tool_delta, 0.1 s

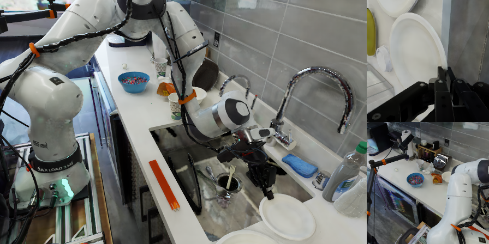R 299 590 477, 33 64 -70, -26 77 58, 7. Camera 798, 3 57 82, 100 -6 0

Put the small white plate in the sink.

R509497488499502499494
